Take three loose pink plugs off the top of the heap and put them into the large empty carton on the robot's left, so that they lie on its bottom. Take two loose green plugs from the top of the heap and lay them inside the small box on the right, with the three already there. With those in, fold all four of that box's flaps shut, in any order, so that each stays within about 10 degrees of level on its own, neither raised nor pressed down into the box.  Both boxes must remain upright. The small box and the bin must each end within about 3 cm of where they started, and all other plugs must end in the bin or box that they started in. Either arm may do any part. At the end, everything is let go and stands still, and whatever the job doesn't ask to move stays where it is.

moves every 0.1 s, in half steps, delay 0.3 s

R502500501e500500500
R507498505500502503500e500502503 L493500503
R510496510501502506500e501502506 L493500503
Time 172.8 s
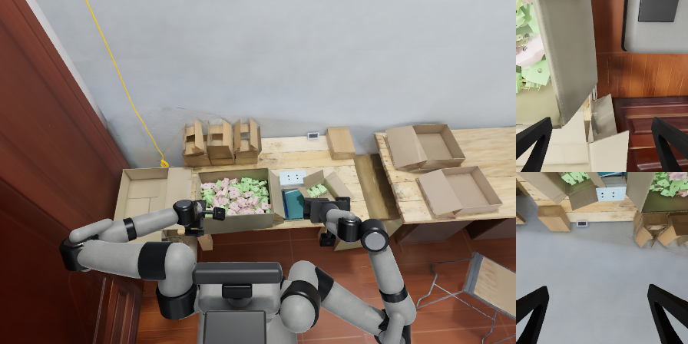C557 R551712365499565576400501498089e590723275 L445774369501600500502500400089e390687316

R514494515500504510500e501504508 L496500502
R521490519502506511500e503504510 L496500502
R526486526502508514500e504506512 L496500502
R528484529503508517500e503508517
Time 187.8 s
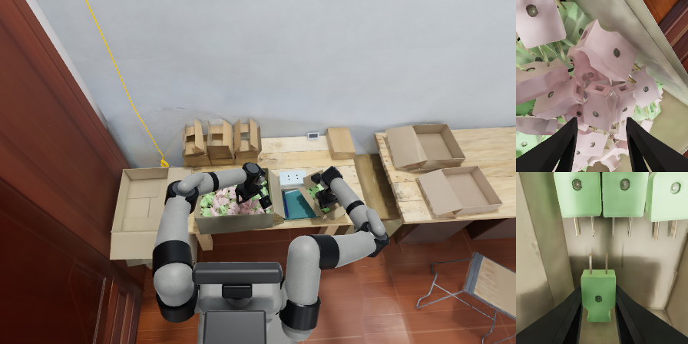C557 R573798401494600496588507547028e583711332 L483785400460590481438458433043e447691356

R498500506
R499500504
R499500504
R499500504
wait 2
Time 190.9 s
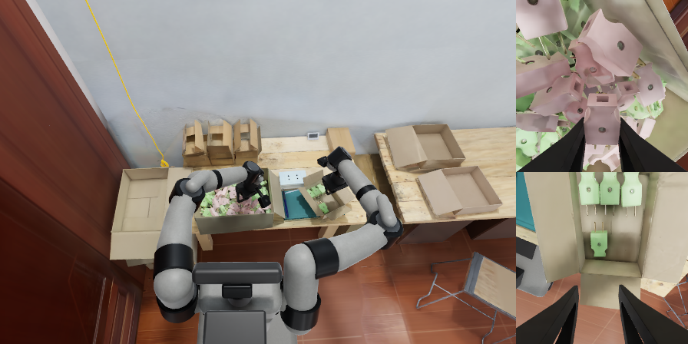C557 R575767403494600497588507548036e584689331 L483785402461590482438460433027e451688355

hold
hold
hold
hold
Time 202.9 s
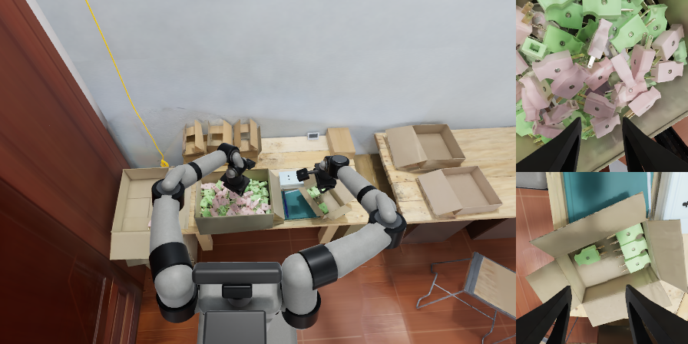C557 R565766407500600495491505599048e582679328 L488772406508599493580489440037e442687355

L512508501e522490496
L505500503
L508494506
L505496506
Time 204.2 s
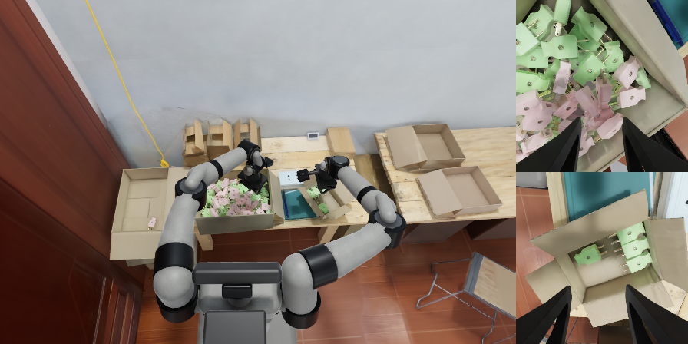C557 R566767407500600495491505599048e582679328 L499772406510599492577487437035e454687356

L509554484e521516498
L511540488
L511526495
L506526492
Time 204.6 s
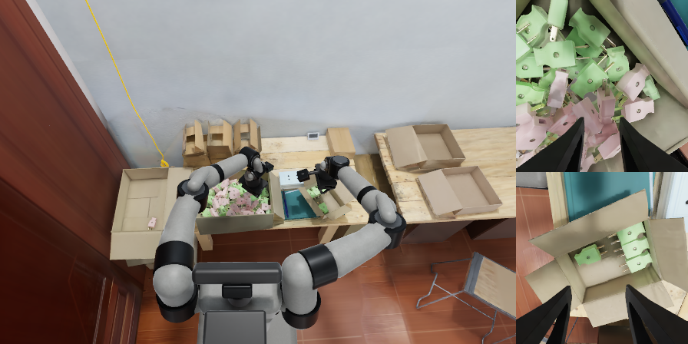C557 R566767407500600495491505599048e582679328 L499781405509599494576490436031e455690356

L504516491
L503508492
L502506494
L502506494
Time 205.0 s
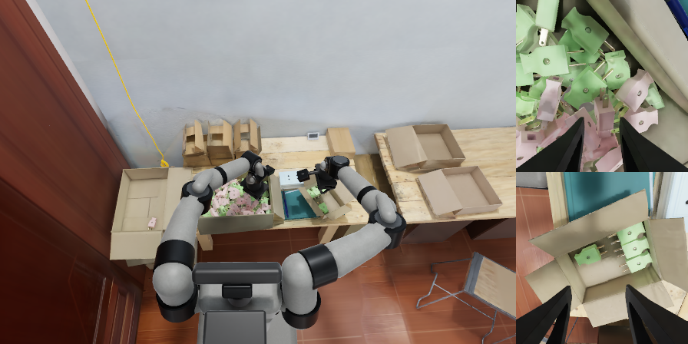C557 R566767407500600495491505599048e582679328 L500785405509599494576489436031e457693356

L503506492
L503506492
L501506496
L501504496
L502502497
hold
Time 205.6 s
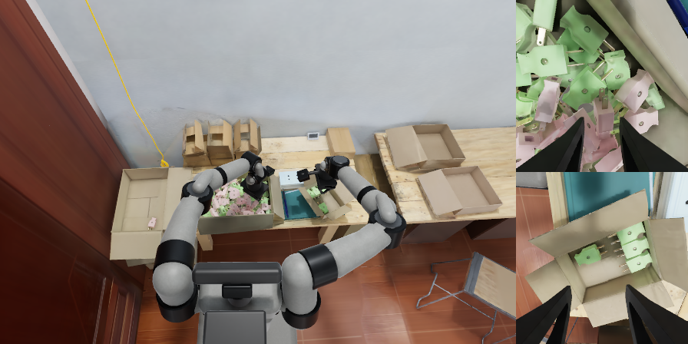C557 R566767407500600495491505599048e582679328 L500786405509599494576489436031e457693356

hold
L501504498
L501508496
L503514495
L502520497
L501520498
L499518502e517504497
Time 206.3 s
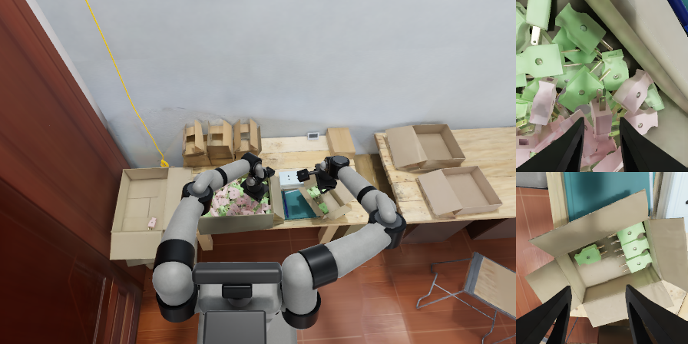C557 R566767407500600495491505599048e582679328 L501787404510599493576488436031e457694356

L496510502e515498496
L503500502
L503492507502500501476
L500494507502500501476
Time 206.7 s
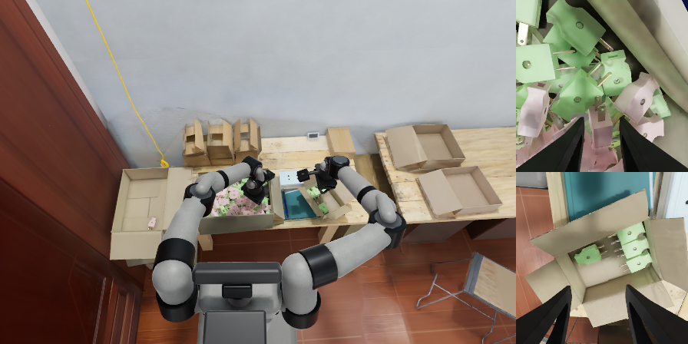C557 R566767407500600495491505599048e582679328 L501792402509599493576488436031e458695356

L500496503502500501488
hold
L496500499499500502495
L497500500499500502493
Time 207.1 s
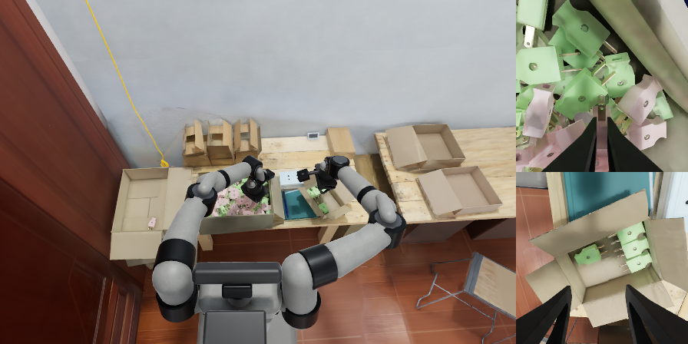C557 R566767407500600495491505599048e582679328 L501791404509599494576489436013e460695356

L498500499500500500493
L501500498500502500493
L496480502
L496458502
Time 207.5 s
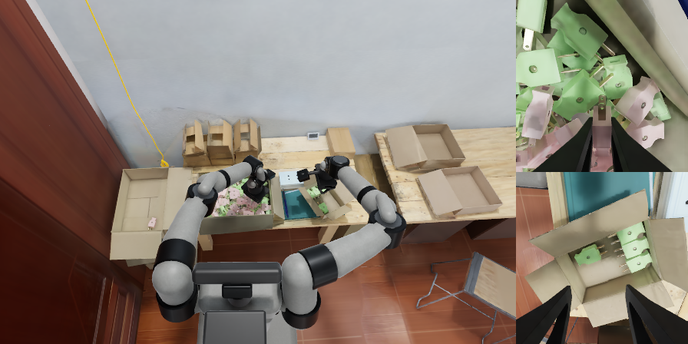C557 R566767407500600495491505599048e582679328 L501791404509599494576489436016e460694356

L498420503502500504490
L499394509507500507490
L500396514510500507490
L498412513508500506490
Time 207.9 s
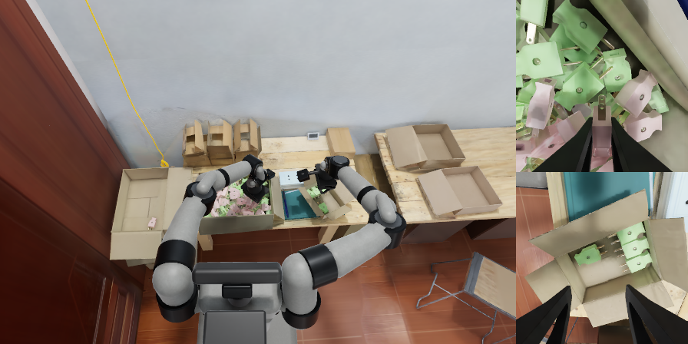C557 R566767407500600495491505599048e582679328 L500787403508599493576489436016e459692355

L492452511507498505490e509458487
L494478508e511474491
L498492506
L509492504
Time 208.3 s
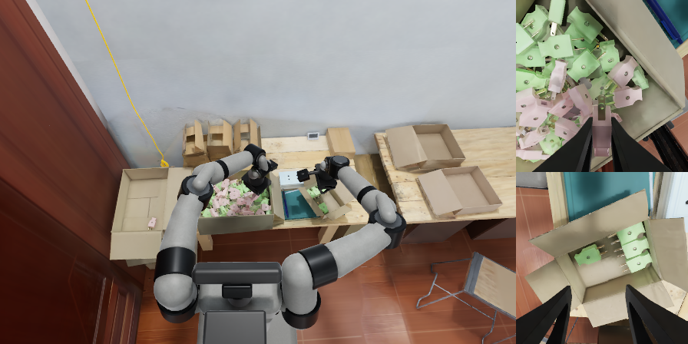C557 R566767407500600495491505599048e582679328 L500769404503600496576495436016e458682354

L508492506
L507492505
L504494505
L502496504
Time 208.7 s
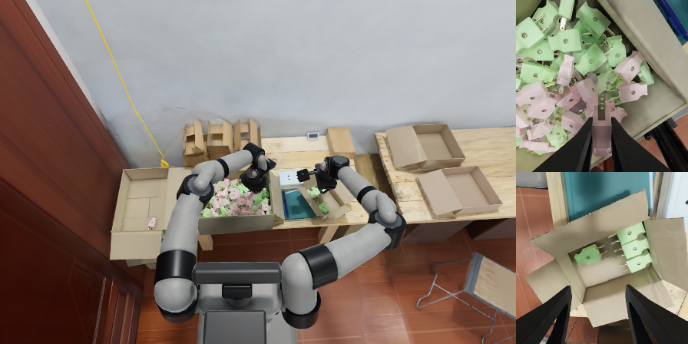C557 R566767407500600495491505599048e582679328 L499770403502600497576496435016e458679353

hold
hold
hold
R474502502498500499500 L470500498
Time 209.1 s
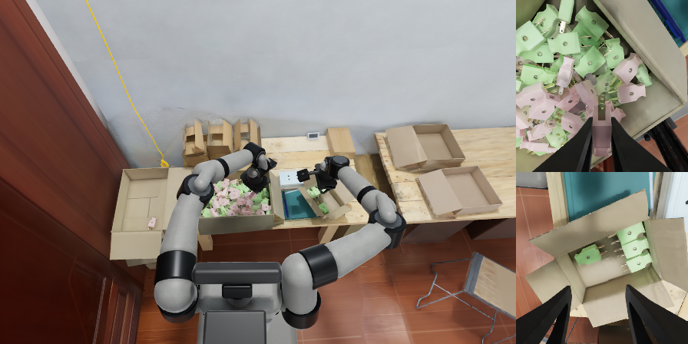C557 R566767407500600495491505599048e581679329 L500769404503600497576496435016e457678353

R449504506 L439500496502500501490
R403506510496500499500 L386500496504500505490
R372508513493500500500 L351500496507498507490e412454475
R354506513490500500500 L336498493507498507490e408454465
R350506512490500500500 L337494496505498506490
R352506513493502500500 L341496494507498505490
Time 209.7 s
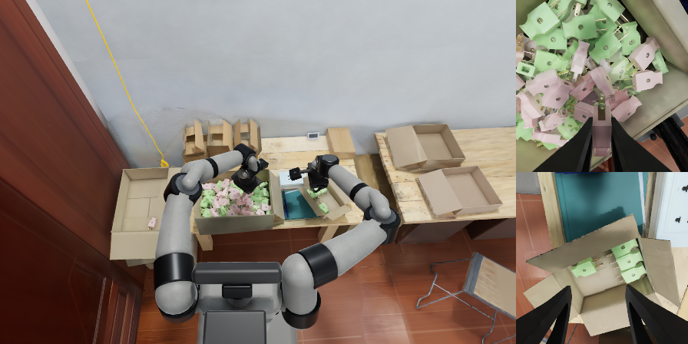C557 R556768409501600494494506600048e578681333 L487769403503600499575498434016e449675351

R355504518494502501500 L339500490507498505490
R362504513492502501500 L339500485504498505490
R368506510492502501500 L343498488507498505490
R399510505493500500500 L345506487507498505490e428496452
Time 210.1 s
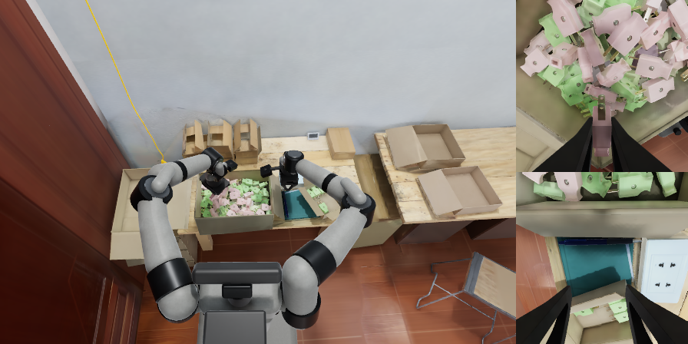C557 R528770412502599489495511599048e566685345 L456769402499600504575503434016e432667344

R427508503 L345516484504498505490e433508456
R467504499 L346536483502496504490
R491502499 L351552479503498502490
L351566476502498504490
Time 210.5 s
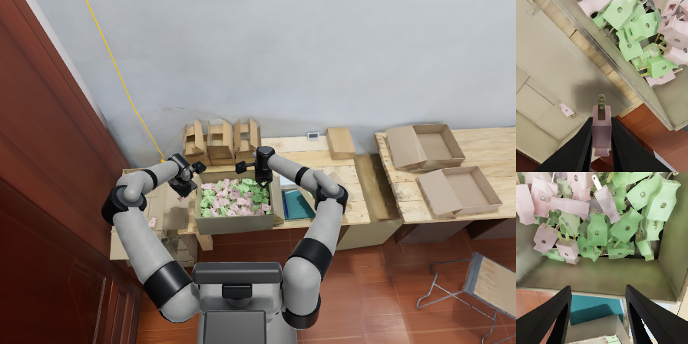C557 R504771415501599485495516599048e552690353 L422768401495599510575510435016e418665334

R502502497 L349570475501496506490
R501500496 L360570477502498504490
L366570475502498504490e463560496
L396558474e472552498
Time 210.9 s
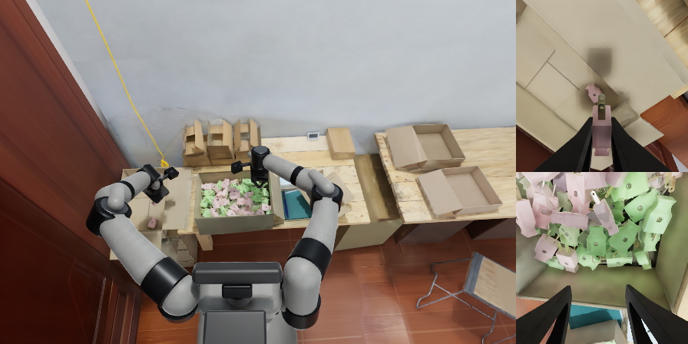C557 R503771415501599485495515599048e549690354 L394778400494599514575514435016e409671330

L427548476
L465526483
L491514491
L501506496
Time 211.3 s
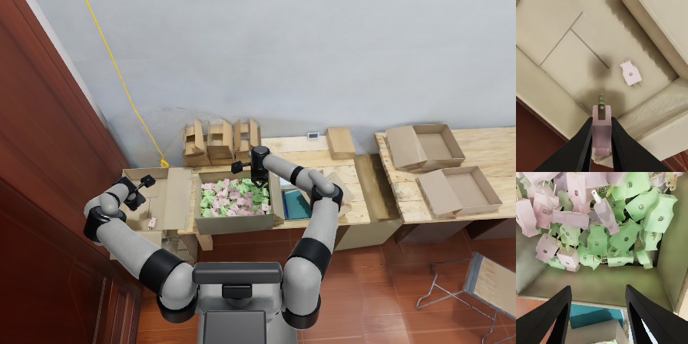C557 R503771415501599484496516599048e549690354 L372788396491598516575517436016e404679330

L501506498
L501506496
L502506497
L501506496
L501504496
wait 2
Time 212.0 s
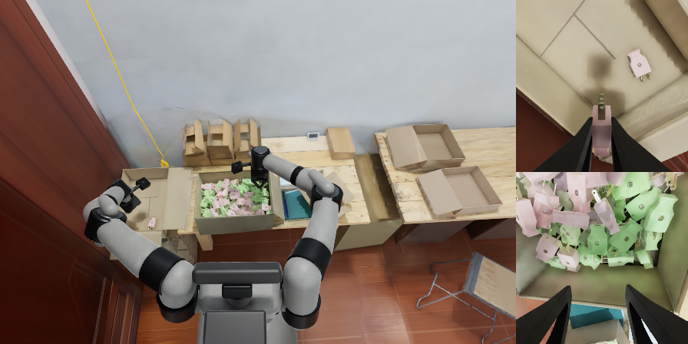C557 R503771415501599484496516599048e549690354 L370789396491598515576517437016e404681330

hold
R502530494498502499493 L499532502
R504560488498502499493 L501562506502502501490
R503586482498502499494 L507610507
R505594479 L503636510
R502570487 L504622505
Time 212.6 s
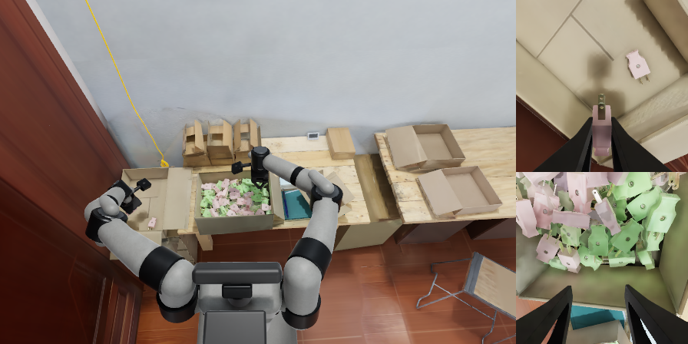C557 R503775414501599483497517599042e549693354 L371794396492599515575516436016e405687333

R500548490 L510598497
R498530499 L504560501
R497522500 L499540504
R498514499 L500522503
